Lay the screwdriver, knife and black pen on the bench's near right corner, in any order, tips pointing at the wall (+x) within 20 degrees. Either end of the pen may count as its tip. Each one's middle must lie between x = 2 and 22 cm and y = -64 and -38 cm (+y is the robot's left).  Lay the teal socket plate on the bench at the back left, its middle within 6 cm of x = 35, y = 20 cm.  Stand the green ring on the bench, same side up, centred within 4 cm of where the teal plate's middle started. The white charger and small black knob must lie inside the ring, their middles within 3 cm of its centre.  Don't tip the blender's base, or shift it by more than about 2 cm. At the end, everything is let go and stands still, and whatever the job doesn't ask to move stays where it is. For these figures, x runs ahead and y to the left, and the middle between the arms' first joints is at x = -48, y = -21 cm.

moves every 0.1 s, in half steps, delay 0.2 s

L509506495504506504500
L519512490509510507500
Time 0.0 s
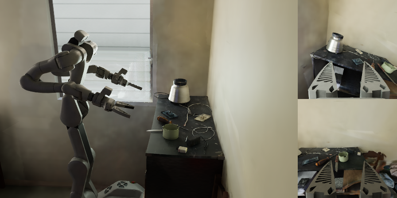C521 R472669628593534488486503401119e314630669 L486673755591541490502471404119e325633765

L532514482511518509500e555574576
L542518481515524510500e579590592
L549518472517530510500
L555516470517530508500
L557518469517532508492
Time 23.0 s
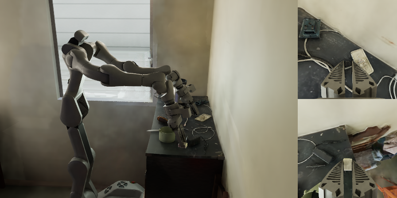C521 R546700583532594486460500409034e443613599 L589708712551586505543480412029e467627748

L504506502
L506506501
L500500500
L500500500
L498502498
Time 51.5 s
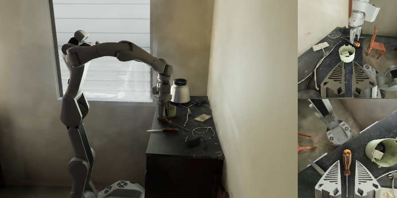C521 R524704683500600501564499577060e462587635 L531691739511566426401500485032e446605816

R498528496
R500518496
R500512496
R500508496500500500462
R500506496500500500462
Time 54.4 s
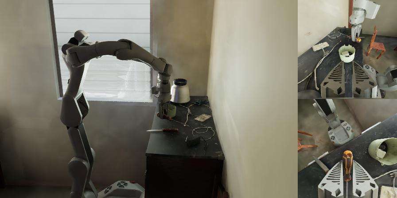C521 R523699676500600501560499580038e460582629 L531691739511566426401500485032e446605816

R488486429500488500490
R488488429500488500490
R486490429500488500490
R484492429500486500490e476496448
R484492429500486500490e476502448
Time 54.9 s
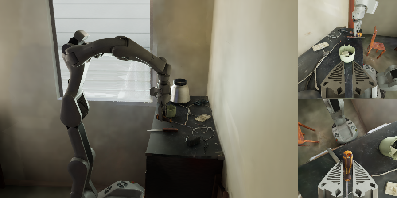C521 R520696657500600500551499586038e455577617 L531691739511566426401500485032e446605816

R482494434502488502490
R482494434502488502490
R484496427500490502490
R486496427500490500490
R486498427500488500490
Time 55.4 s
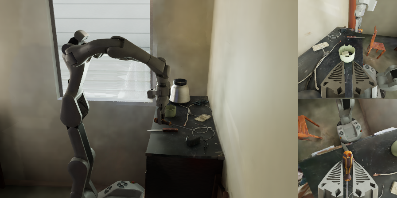C521 R517694642500600501542499591038e451576607 L531691739511566426401500485032e446605816

R482500430500488502490
R482502430500488502490
R482504428500488502490e476520466
R480504428500488502490e476524466
R478508432502490502490
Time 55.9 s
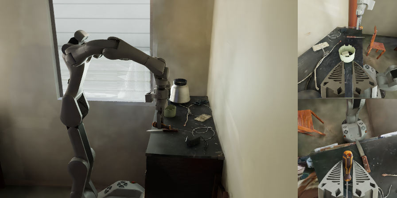C521 R515693624501600500532500595038e446577600 L531691739511566426401500485032e446605816

R478510434502490502490
R480512434500488502490
R481516436500488502490
R479522438502488502490
R480526444502490502490
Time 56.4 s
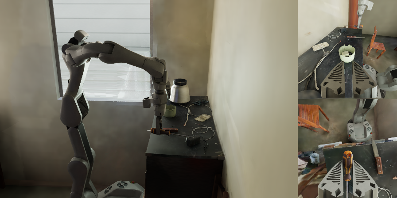C521 R512695606501600500522500597038e442582595 L531691739511566426401500485032e446605816

R482520466502494504490
R485524476500496504490
R487528475500494502490
R486528479500494502490
R486520487
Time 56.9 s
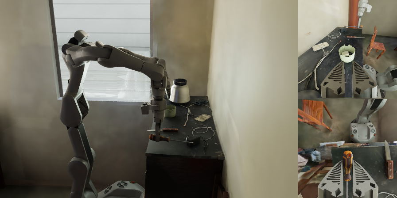C521 R510700595501600500515500599038e440587593 L531691739511566426401500485032e446605816

R489520495500498502490
R492520497
R494520499500496502490e507496507
R496518498e509492507
R502512496
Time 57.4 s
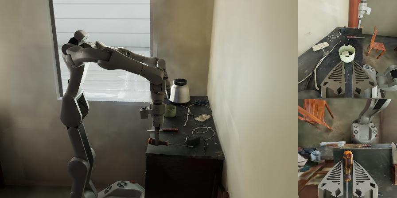C521 R508705595500600501513499599038e440589593 L531691739511566426401500485032e446605816

R502512496
R495516494
R493514495
R493510495500500502515
R493506495500500502515
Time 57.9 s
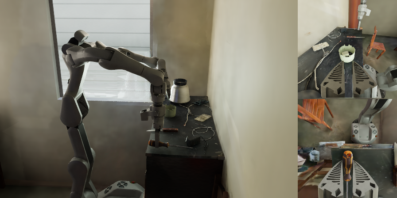C521 R509707595500600501513499599038e441589594 L531691739511566426401500485032e446605816

R492504497498500502513
R492504497
R492504497
R494504497
R494504497
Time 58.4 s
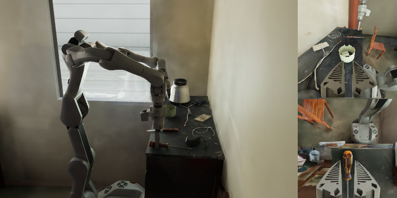C521 R509707594500600501513499599051e442589594 L531691739511566426401500485032e446605816

R496502498
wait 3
R498486500
R500472500
R509452505
R511442505
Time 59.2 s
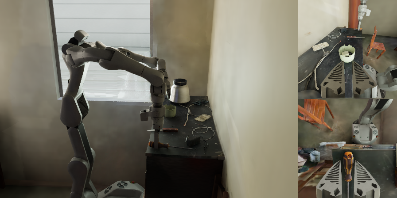C521 R508704594499600500513500599051e441587594 L531691739511566426401500485032e446605816

R519442508502514496500
R525448509503530494500
R533456506501538492494
R539460508501538492494e494468501
R542468513501538492492
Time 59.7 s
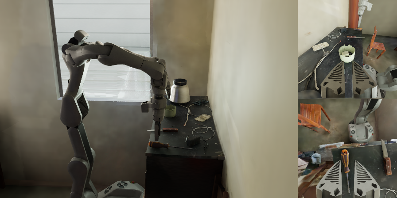C521 R511694597501600503530497595049e441582594 L531691739511566426401500485032e446605816

R550472516501538492500
R548482517503538494494
R546490515503538494500
R544498513503538494494
R542502517504538496500
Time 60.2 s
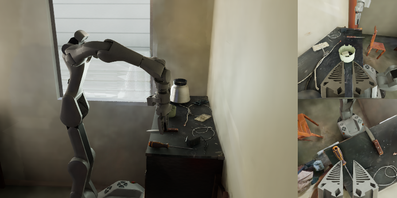C521 R522689603508600505563491577037e441579595 L531691739511566426401500485032e446605816

R542504517504540496494
R540508520506540495500
R543508523506538495495
R543510523506538495500
R541512524507538495500e509524505
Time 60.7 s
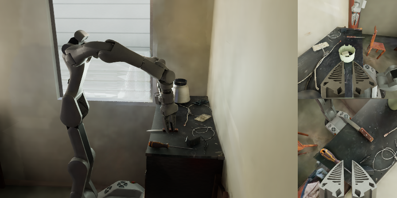C521 R532690607513599506585486551028e442580596 L531691739511566426401500485032e446605816

R539514524508538497500e511526505
R534520518508540497500
R538518518508540497500
R541514524510538497500
R540516520510538497500
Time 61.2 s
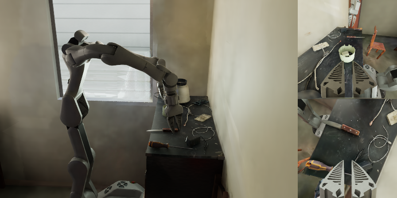C521 R541694613518598508596481518027e446585599 L531691739511566426401500485032e446605816

R540518518510538497500
R538518518508538497500
R525512511504524498500
R521510510504520498500
R526506513508522497500
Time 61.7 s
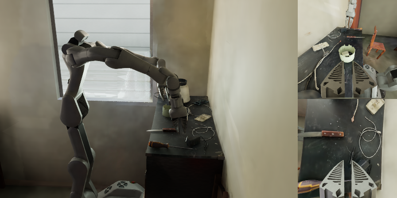C521 R548699617521597509597479490027e449590603 L531691739511566426401500485032e446605816

R523508511506522497500
R519506508504516498500
R517504508504512498500e505520507
R517502508504512498500
R510506499504512500500
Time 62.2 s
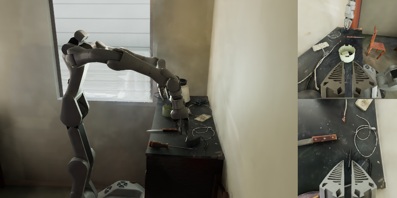C521 R553700620524596510595479476027e451594606 L531691739511566426401500485032e446605816

R512504503504512500500
R513502507504512500500
R511502507504512500500
R509500505502506498500
R506498503
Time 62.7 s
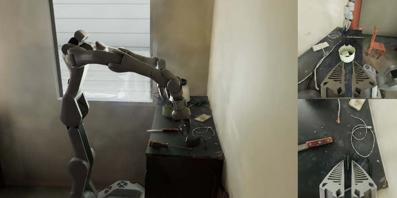C521 R554702620525596510592480467027e452596607 L531691739511566426401500485032e446605816

R504496502
R506494497
R506492499
R506492499
R506494499
R504498502
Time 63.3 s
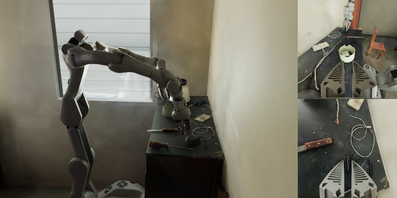C521 R555702621526596510592479467027e452597607 L531691739511566426401500485032e446605816

hold
hold
hold
R500510502500502502500
R502518502
R500530504
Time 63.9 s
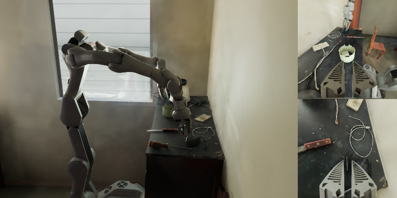C521 R556702620526596510591479466027e453598609 L531691739511566426401500485032e446605816

R503536508
R503532510
R501528510
R501518508
R499510506
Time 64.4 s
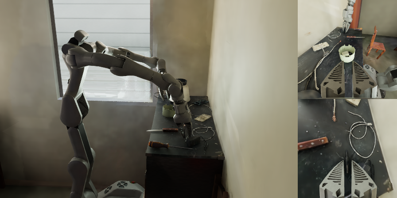C521 R557709621526596510591479465027e454603611 L531691739511566426401500485032e446605816

R498506504500500500494
R498508504500500500494
R500508504500500500491
R504502500e498506498
R502502500500498498480
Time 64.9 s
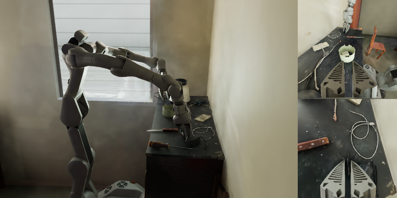C521 R557710622525596510591480464018e454604612 L531691739511566426401500485032e446605816

R496502496500498500483
R498502496500500500491
R498502498500500500491
R498502500500500500491
R498494500
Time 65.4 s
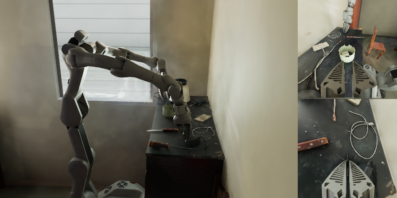C521 R557710622526596510591479464009e454604612 L531691739511566426401500485032e446605816

R498486498
R500464498
R500446496
R500462496
R497486492
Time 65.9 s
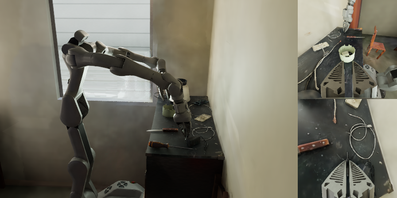C521 R557703622526596511591479465009e453601610 L531691739511566426401500485032e446605816

R493500495
R495502494
R495502494
R495504494
R496502498
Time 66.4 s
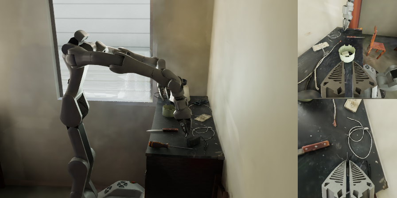C521 R557702622526596510591479464009e453599610 L531691739511566426401500485032e446605816

hold
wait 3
R494500497500508502491
R487498493502514502491
R481494490504524502491
R477490489504530504491
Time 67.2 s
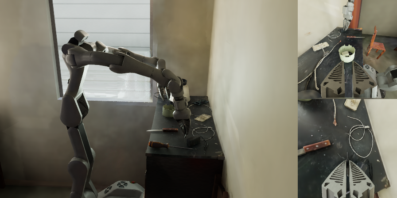C521 R555702621525596510590481460009e453598609 L531691739511566426401500485032e446605816

R474488487505536506491
R474488487504538504491
R470490485504538504491
R468490485504538504491
R470490483504538504491
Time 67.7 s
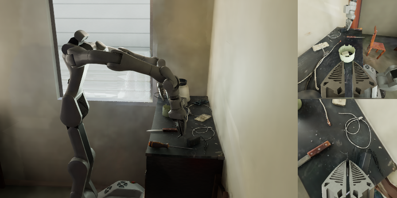C521 R547701618523597507573487433009e450595605 L531691739511566426401500485032e446605816

R470492483504538504491
R468494484504538504491e488516485
R466498482504538504491e486520485
R457510479503540506491
R459506478503538506491
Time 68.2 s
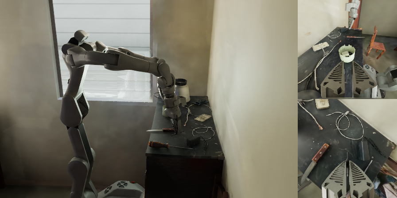C521 R539699616522597504547493412009e447595601 L531691739511566426401500485032e446605816

R462506480503538506491
R463508478502538504491
R465512478502538502491
R465514478502538502491
R486508483500524500491e484494486
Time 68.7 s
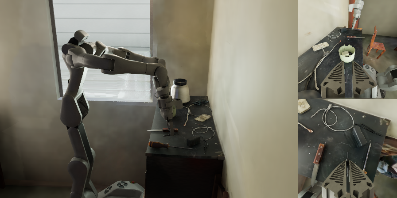C521 R528701612518598500510498401009e443599596 L531691739511566426401500485032e446605816

R494510487500520500491e491494491
R499506494502524498491
R497510492500520498491
R497516490498512500491
R499516494500508500491
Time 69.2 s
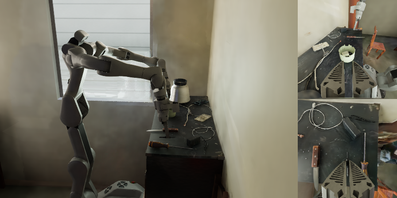C521 R525703610518598498493500400009e439600593 L531691739511566426401500485032e446605816

R501516494500506500491
R501516494500506500491
R502514496
R502514498
R502512496
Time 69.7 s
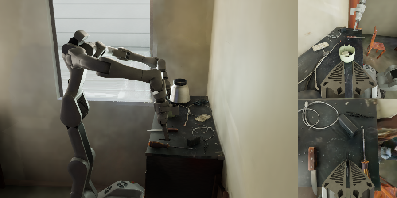C521 R525706610518598498488500401009e439602592 L531691739511566426401500485032e446605816

R502508496498502500515
R504504496498502500515
R504502498498500500513
R502502496
R500502496
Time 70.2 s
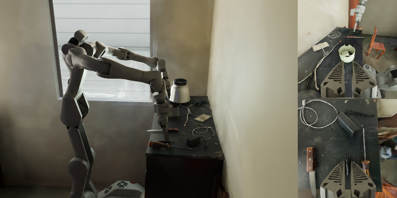C521 R526707610517598498487500401022e439602593 L531691739511566426401500485032e446605816

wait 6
R499488506
R499476512500498502500
R502472536502496504500
R502472552501496506500
R501478564501494508507
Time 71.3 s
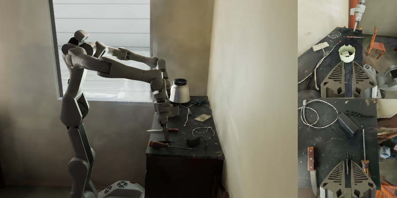C521 R525704613515599498489499401022e442601595 L531691739511566426401500485032e446605816

R502484568501492508507
R502490570501492508513
R502492572501494508510
R500496574501494508514
R500500572501492506510
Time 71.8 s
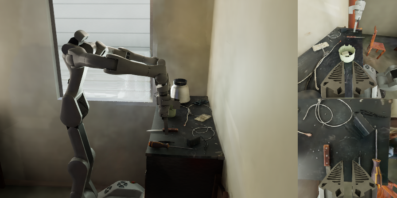C521 R525702630508600499493499400038e449599603 L531691739511566426401500485032e446605816

R497502545500494504505e520482530
R496502539500496504500e519482528
R511490547502498502500
R509494547502498502500
R499500530500496504500
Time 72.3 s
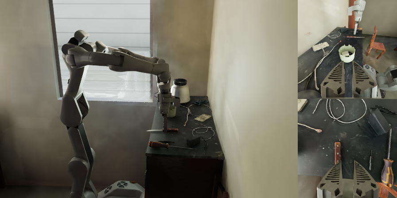C521 R525702641504600499497499400045e454598611 L531691739511566426401500485032e446605816

R497502525
R497502525e510490521
R497502523500498504500e510488519
R507492525
R505494524
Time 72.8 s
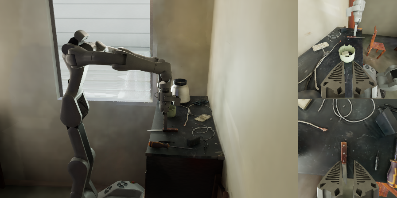C521 R525703645501600498499498400045e457598616 L531691739511566426401500485032e446605816

R500498518
R500498516
R500498514502498502500
R501498510
R499500508
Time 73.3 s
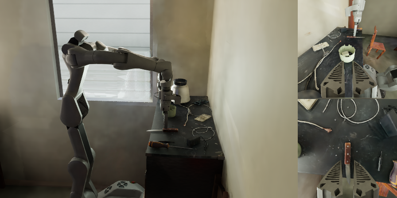C521 R525703649501600499500499400045e458597619 L531691739511566426401500485032e446605816

R499498508
R499498508
R501498508
R501498506
R500498504
hold
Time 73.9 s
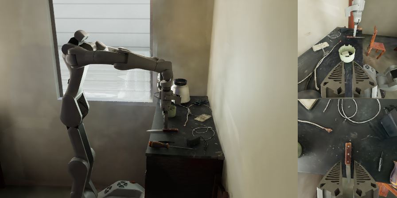C521 R525703650500600499500499400045e458598620 L531691739511566426401500485032e446605816

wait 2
R500508498
R499516494500502500500
R499526494
R502530496500504500500
R502528498
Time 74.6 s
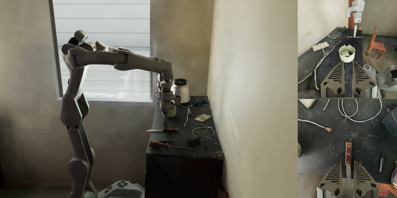C521 R524706649500600500500500400045e458600621 L531691739511566426401500485032e446605816

R502522500
R504514502
R504508502
R502504502500500498466
R502502500500500498466
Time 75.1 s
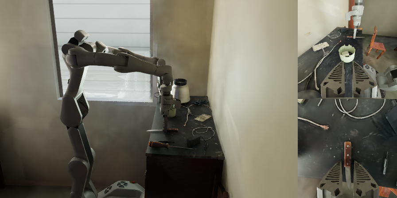C521 R524710649500600500499500400036e458602621 L531691739511566426401500485032e446605816

R504500498500502498484
R506500497500502500485
R506500497498502500485
R498500502500500500485
R498492500
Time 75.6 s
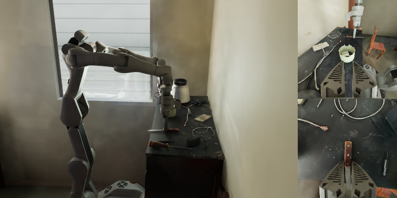C521 R525710649501600499498499400027e458602621 L531691739511566426401500485032e446605816

R504484498
R504462498
R502446498
R503462494
R501488492
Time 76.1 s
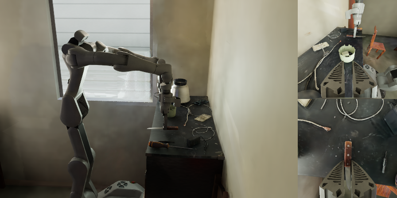C521 R525704650501600500498500400027e458600620 L531691739511566426401500485032e446605816

R497500494
R497500494
R499500494
R499500494
R499500494
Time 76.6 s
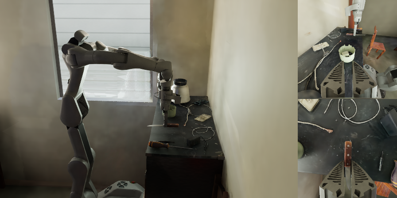C521 R525702650501600500498500400027e458597619 L531691739511566426401500485032e446605816

hold
hold
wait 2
R500500498500492500490
R500500496500484500490
R500498500500474500490
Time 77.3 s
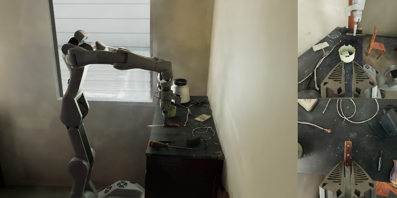C521 R525702648501600499502499400027e458598620 L531691739511566426401500485032e446605816

R498498500502468502490
R494498501502466502490
R490500499502464502490e502486504
R492498501502462502490e500476496
R498492498502462500490
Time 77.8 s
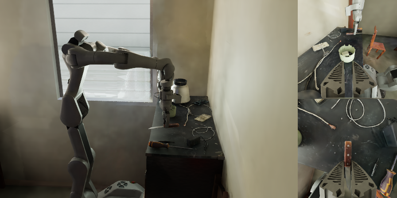C521 R525702645501600499531499405027e459597622 L531691739511566426401500485032e446605816

R498492500502460500490
R500496496502460500490
R500496498502462500490
R502494500504462500490e494456487
R504494498504460500490e492456487
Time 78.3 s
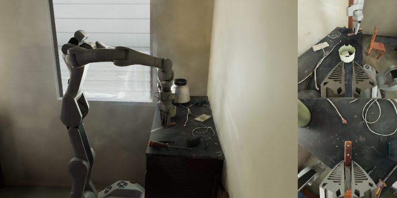C521 R523702642500600499562499421026e458590619 L531691739511566426401500485032e446605816

R512486503502458498490
R504492504502460498490
R500496500502460498490
R500496496502460500490
R500494498502460500490
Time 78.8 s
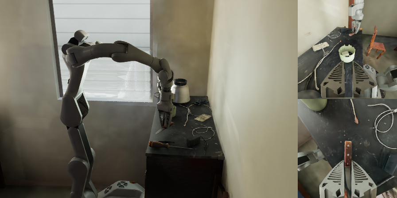C521 R524701640501600499583498445026e456583615 L531691739511566426401500485032e446605816

R500496498504460500490
R500496496504460502490
R500496496502460502490
R498498498502460500490
R496498496502460500490e487504475
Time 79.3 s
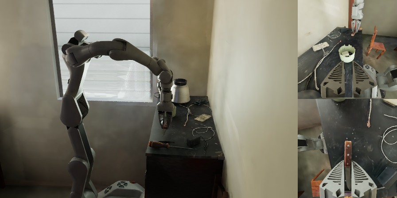C521 R524700637501600500598499480026e453580611 L531691739511566426401500485032e446605816

R495498494502460500490e487508477
R494500499504462502490
R492502497502460502490
R495500493500460502490
R497500494502460502490
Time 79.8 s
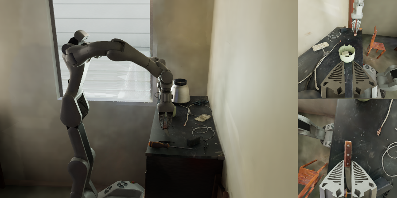C521 R524700635501600500599499515026e451580607 L531691739511566426401500485032e446605816

R497500492502460500490
R493504491500460502490
R493502491500460502490
R493504491500460502490
R493506491502460502490
